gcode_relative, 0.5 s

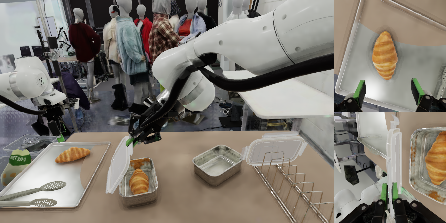R 414 116 191, -17 72 -67, 15 -65 -74, 6. L 588 459 121, 4 -10 -99, -92 -38 0, 77. Camera -145 -41 554, 91 5 -41, 3 -100 -5

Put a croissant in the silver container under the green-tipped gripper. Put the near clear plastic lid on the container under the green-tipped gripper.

T1 G91 G1 X2.5 Y-12.6 Z-8.3 A0.0 B0.0 C0.0 S0.2
T2 G91 G1 X2.3 Y-1.2 Z-10.8 A0.1 B0.0 C-0.1 S77.3
